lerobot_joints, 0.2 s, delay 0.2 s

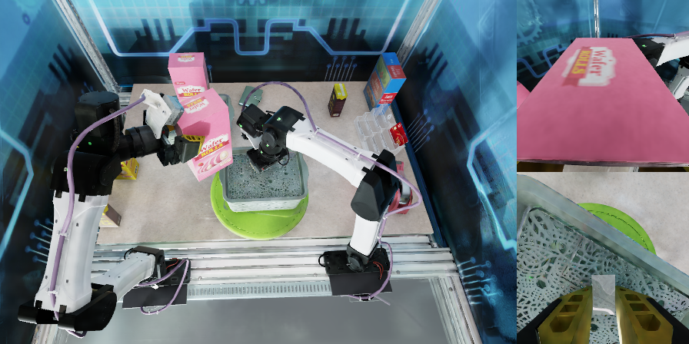R joints 47 105 99 -72 4 15, 271 -29 174, 18 11 -98, 52 -85 0, 22. L joints -13 59 86 -54 43 18, 219 136 421, 48 -81 -34, -86 -51 0, 61. Camera -173 33 931, 48 -5 -87, -7 -100 2
{"right_j1.pos": 47.0, "right_j2.pos": 104.6, "right_j3.pos": 98.9, "right_j4.pos": -72.1, "right_j5.pos": 3.8, "right_j6.pos": 15.1, "right_grip.pos": 24, "left_j1.pos": -13.2, "left_j2.pos": 59.0, "left_j3.pos": 86.1, "left_j4.pos": -53.7, "left_j5.pos": 42.6, "left_j6.pos": 18.0, "left_grip.pos": 65}

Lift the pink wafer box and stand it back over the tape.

{"right_j1.pos": 46.7, "right_j2.pos": 103.0, "right_j3.pos": 97.4, "right_j4.pos": -70.4, "right_j5.pos": 3.8, "right_j6.pos": 14.8, "right_grip.pos": 40, "left_j1.pos": -13.2, "left_j2.pos": 59.0, "left_j3.pos": 86.1, "left_j4.pos": -53.7, "left_j5.pos": 42.6, "left_j6.pos": 18.0, "left_grip.pos": 54}
